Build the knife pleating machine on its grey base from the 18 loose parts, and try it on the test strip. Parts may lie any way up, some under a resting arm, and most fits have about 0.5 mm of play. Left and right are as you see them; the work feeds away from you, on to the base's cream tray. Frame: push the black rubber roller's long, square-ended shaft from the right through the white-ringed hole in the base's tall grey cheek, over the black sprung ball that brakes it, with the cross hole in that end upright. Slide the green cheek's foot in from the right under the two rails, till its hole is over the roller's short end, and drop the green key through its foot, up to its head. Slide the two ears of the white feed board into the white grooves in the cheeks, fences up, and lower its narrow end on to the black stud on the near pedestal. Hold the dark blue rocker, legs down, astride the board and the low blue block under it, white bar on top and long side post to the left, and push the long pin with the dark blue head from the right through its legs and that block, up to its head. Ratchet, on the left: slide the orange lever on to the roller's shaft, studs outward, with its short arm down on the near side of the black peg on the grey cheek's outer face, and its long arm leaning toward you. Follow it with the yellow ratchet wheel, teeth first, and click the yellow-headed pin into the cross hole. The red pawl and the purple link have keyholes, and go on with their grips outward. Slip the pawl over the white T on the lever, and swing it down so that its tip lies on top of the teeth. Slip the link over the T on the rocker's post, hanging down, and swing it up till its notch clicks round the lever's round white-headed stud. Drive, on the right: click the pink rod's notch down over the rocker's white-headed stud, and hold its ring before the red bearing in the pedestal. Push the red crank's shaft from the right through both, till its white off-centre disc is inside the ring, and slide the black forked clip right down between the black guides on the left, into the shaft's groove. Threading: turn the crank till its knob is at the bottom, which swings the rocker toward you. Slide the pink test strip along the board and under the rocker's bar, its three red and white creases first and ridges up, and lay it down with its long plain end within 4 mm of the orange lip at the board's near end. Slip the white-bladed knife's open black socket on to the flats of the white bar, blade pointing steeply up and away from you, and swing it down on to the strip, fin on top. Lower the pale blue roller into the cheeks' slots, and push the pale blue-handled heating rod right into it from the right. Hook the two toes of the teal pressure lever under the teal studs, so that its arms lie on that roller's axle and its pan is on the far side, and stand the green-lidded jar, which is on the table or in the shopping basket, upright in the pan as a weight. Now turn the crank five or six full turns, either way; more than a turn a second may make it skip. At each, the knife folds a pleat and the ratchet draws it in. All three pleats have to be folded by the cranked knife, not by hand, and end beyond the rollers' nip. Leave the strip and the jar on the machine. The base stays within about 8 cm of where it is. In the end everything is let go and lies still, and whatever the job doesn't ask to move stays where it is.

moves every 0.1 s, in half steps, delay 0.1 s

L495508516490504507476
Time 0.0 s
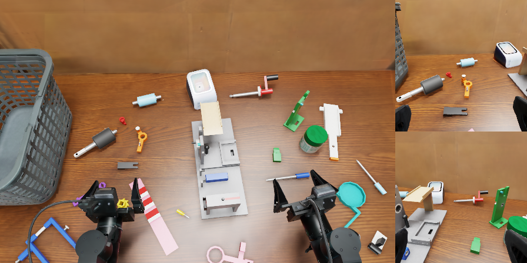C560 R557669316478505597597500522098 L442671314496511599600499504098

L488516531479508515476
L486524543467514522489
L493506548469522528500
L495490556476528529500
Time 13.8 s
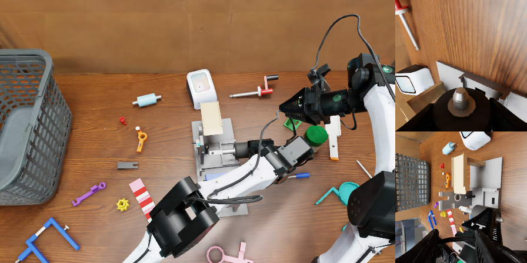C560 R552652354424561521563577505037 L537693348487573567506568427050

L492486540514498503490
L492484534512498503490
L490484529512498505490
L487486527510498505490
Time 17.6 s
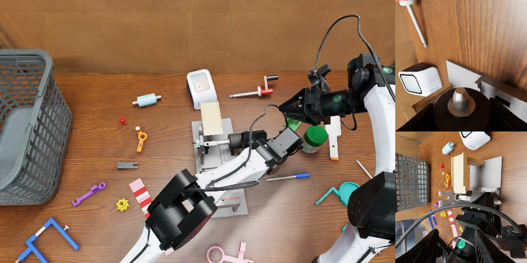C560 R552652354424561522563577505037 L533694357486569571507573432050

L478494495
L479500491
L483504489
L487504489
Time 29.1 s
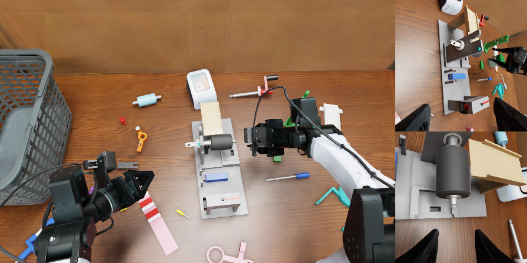C560 R533686352437569535497453588037 L463662312557552563566425503060

R494502494 L513530475495502478500
R496502496 L513530475495502480500
R496502496 L511530475495502480500
L511530477495502482500
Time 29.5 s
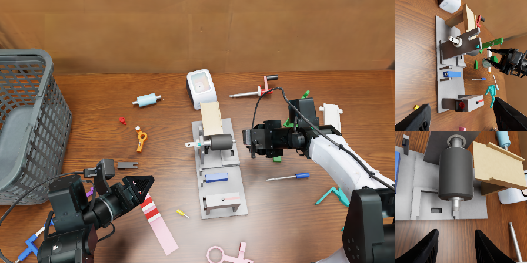C560 R533686351437570534495453588037 L463664310560548565559420505060

L509526481495504486500
L509520485495504490500
L509518487498506492500
L509518487498506494500
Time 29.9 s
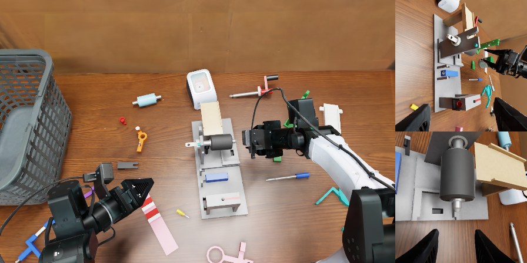C560 R532686351437570534495453588037 L463664309561546565557418505060

L509520487498506494500
L509520487498504494500
L508514492
L504506496
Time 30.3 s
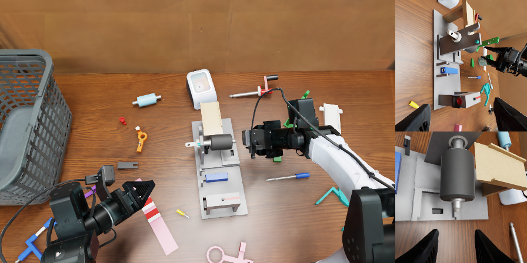C560 R532686351437570534495453588037 L464666308562545564555417505060

hold
hold
hold
hold
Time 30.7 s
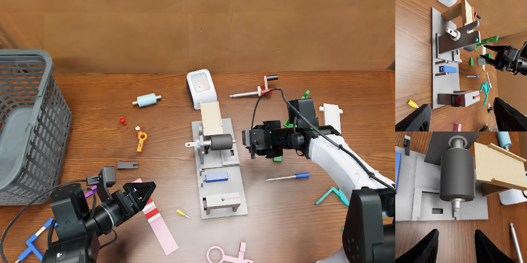C560 R532686351437570534495453588037 L464666307563544563554416505060

hold
R492508504506500500495
R486516507512500501495
R480526503512500501500
R480532501510502501500
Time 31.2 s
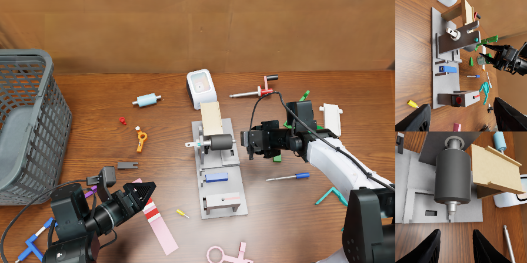C560 R530688353435566539494445583033 L464666307563544563554416505060

R480532505504504502500
R484530505
R488530507496506500500
R494534504492506500500
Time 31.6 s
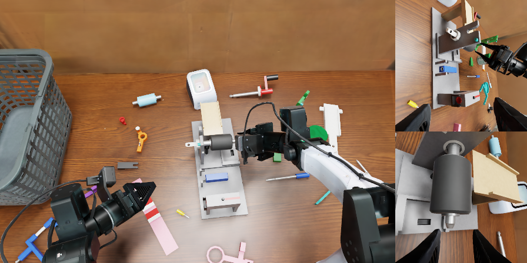C560 R527688354434561543494438578033 L464666307563544563554416505060

R496540502488506499500
R494542504488506499500
R492542506490504499500
R492542506490504499500
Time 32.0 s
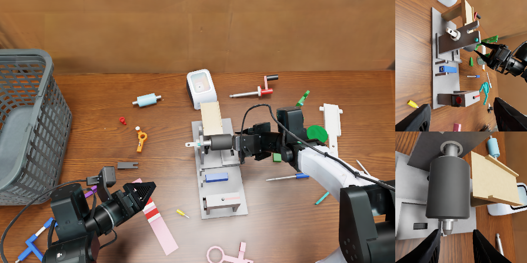C560 R525690355434561544494438578033 L464666307563544563554416505060

R494542506488506499500
R498536504488506499500
R500530502490506499500
R502528502490504499500
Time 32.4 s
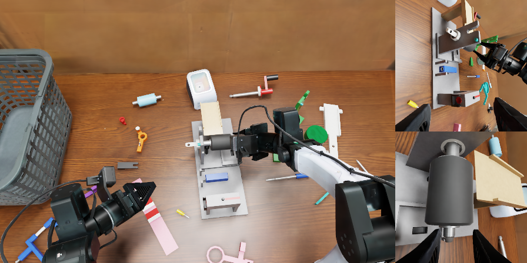C560 R524692355434561543495438579033 L464666307563544563554416505060

R502528502490504499500
R502528502490504499500
R502528502490504499500
R502522502492504498500
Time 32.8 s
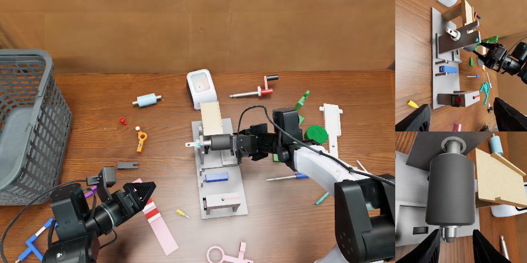C560 R524694355434562542495440580033 L464666307563544563554416505060

R500510502
hold
hold
hold
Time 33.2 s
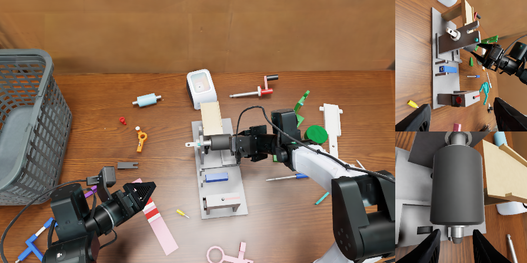C560 R524695355435564542496442581033 L464666307563544563554416505060

hold
R500496504
R500496504
R500494504
R500494504
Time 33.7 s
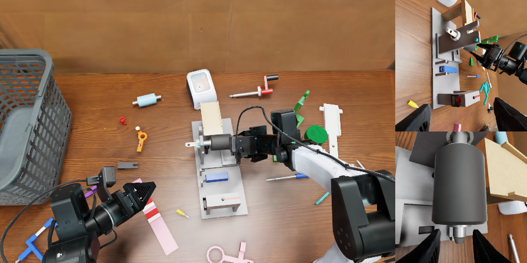C560 R524696355435564542496443582033 L464666307563544563554416505060

R498494504
R500496504
R500496502
hold
hold
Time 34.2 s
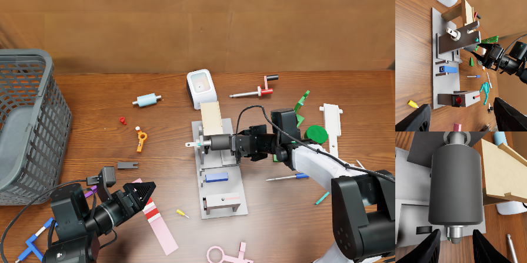C560 R524695356435564542496442581033 L464666307563544564554416505060

hold
R500498500502500500468
R500498500502500500468
R500500500500500500489
R500500500500500500489
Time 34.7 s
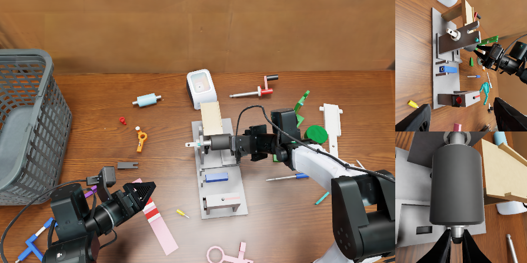C560 R524695355435564542496442582012 L464666307563544564554416505060

R500500500500500500489
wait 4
R500498500498500498490
R500498498494500496490
R500496500492500496490
R500496500492500496490
R498496500492498496490
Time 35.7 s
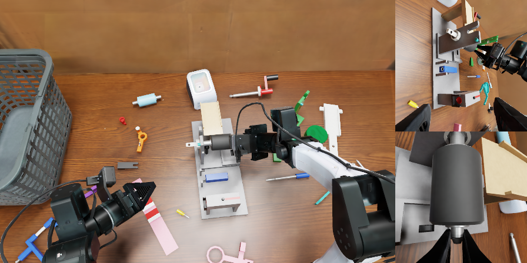C560 R525695355437567539496446584012 L464666307563544564554416505060

R498496500492498496490
R496496500492498496490
R496496500492498496490
R494496502492498496490
